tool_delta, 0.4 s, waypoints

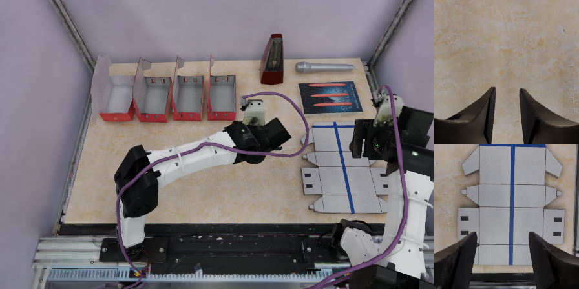R 377 737 401, 1 70 71, 100 -1 0, 59. L 67 802 445, 1 70 72, 100 0 -1, 27. Camera 969, -3 87 49, 100 4 0

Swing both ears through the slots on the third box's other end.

R500500500500500500499 L497501503500499501500
